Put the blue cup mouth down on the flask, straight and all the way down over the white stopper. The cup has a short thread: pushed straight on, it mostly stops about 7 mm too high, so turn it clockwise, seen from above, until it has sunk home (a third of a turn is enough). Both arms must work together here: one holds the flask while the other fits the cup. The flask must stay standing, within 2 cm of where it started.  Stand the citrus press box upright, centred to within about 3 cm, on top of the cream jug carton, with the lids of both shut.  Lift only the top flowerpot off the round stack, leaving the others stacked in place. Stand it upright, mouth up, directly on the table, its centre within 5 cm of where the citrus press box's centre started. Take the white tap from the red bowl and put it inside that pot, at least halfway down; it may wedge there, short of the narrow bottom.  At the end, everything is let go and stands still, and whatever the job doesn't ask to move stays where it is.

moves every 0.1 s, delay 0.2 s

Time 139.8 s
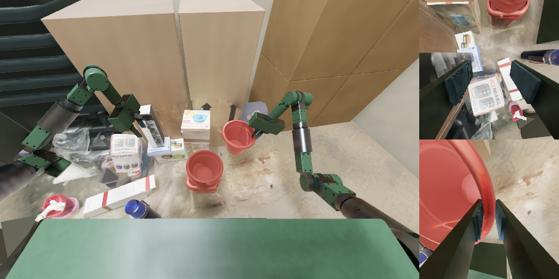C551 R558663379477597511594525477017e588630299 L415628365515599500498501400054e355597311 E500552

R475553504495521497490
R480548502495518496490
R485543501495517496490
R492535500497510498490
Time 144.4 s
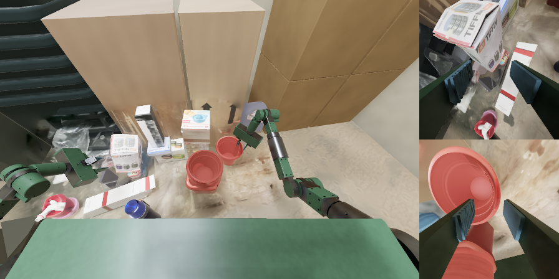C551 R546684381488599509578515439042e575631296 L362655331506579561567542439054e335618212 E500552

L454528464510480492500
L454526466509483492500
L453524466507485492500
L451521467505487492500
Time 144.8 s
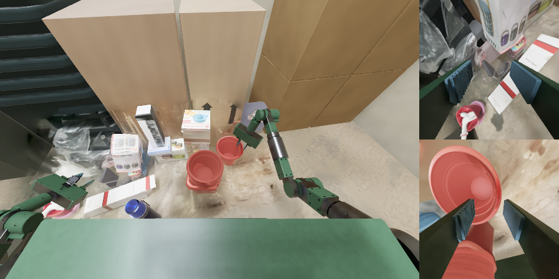C551 R546684381488599509578515439042e575631296 L342667317495568573586541468054e354620183 E500552

L450520468504489492500
L450519468502492492500
L450517468501494492500
L450515468500495493500
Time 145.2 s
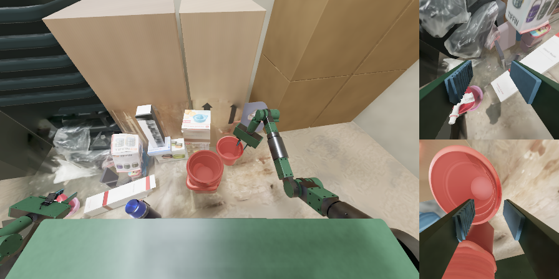C551 R546684381488599509578515439042e575631296 L320676304491564577594530486054e349603174 E500552

L451513470498496494500
L472510481498498495500e427411560
L475515477497502494500
L457514470497501493500
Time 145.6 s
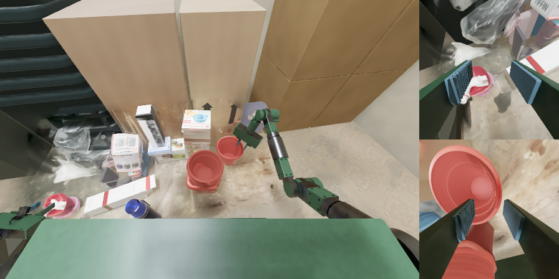C551 R546684381488599509578515439042e575631296 L302680294492564577598521493054e322571187 E500552

L454515467496502493500
L453513468496502492500
L461510473496503493500
L468507479496503494500e494514529
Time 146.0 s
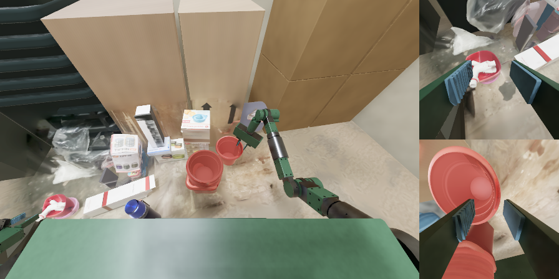C551 R546684381488599509578515439042e575631296 L281685280500567574600507494054e310560209 E500552

L478504486497502495500e497513519
L486502493
L494501498
hold
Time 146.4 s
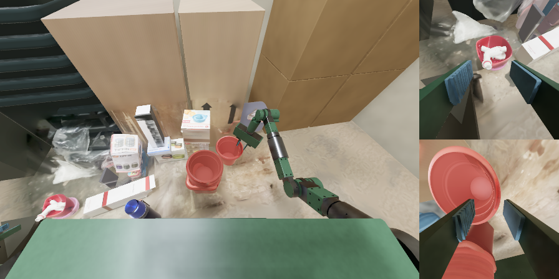C551 R546684381488599509578515439042e575631296 L271688273507570571600500490054e308563220 E500552

hold
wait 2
L500506502
L499511505500499499500
L498520513500498499500
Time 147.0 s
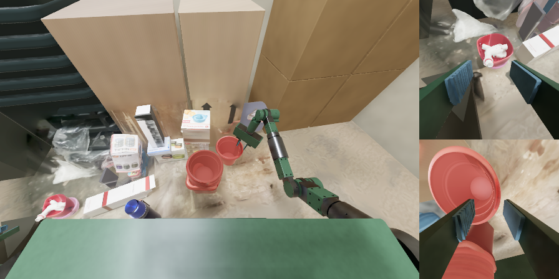C551 R546684381488599509578515439042e575631296 L271689273507571571600500490054e307566223 E500552

L498529518500497500500
L498530526
L499530529502498500500
L501527529
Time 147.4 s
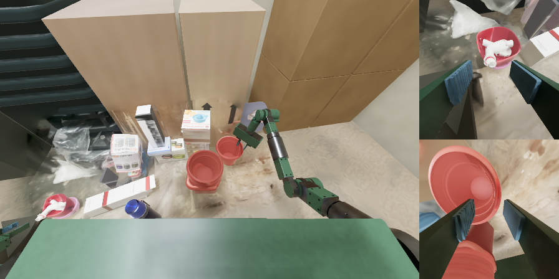C551 R546684381488599509578515439042e575631296 L269700279505571570600500493054e308576227 E500552

L502524528
L502517521
L502511515
L500505507500500500460
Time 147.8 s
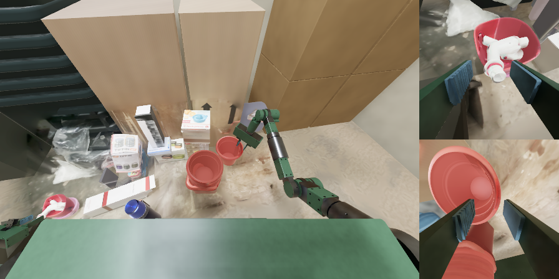C551 R546684381488599509578515439042e575631296 L269710289504571571600500494054e312588226 E500552

L500501502500500500460
L500500500500500500463
L500500500500500500467
L500500499500500500468
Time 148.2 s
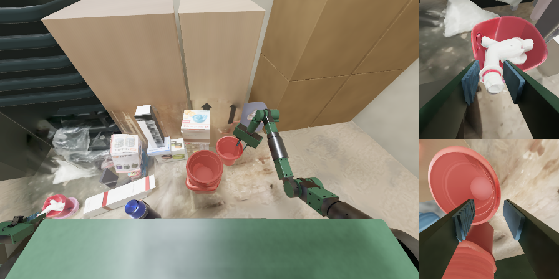C551 R546684381488599509578515439042e575631296 L269711290504571571600500494033e312591227 E500552

L500500500500500500468
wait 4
L500495500
L500490500
L500481498
L500472499
